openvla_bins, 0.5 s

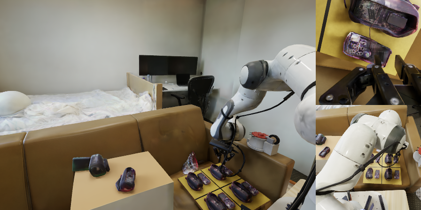R 430 379 1028, 0 96 29, -71 -21 67, 25. Camera 776, 0 -96 -28

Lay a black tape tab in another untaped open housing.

152 39 105 127 139 133 74
